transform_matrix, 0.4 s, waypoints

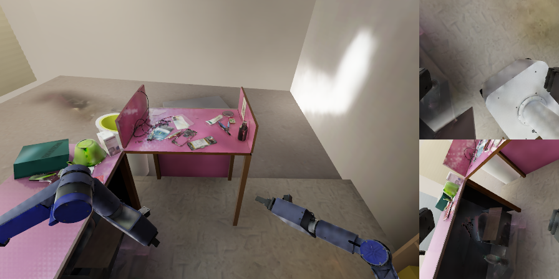R 697 -205 153, 69 63 -36, 18 -62 -76, 82. L 588 165 142, 9 -30 -95, -52 -83 21, 82. Base. Camera 292 -1 710, 81 -2 -59, 0 -100 3
right matrix: 0.704 0.176 0.688 0.697 -0.463 -0.621 0.632 -0.205 0.539 -0.763 -0.356 0.153; gripper: 0.082
left matrix: 0.851 -0.517 0.092 0.588 -0.472 -0.830 -0.298 0.165 0.231 0.210 -0.950 0.142; gripper: 0.082
base: 0.000 0.000 0.000

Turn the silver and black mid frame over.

right matrix: 0.931 0.120 0.344 0.695 -0.312 -0.221 0.924 -0.080 0.187 -0.968 -0.169 0.263; gripper: 0.081
left matrix: 0.851 -0.516 0.094 0.588 -0.470 -0.831 -0.298 0.166 0.232 0.210 -0.950 0.142
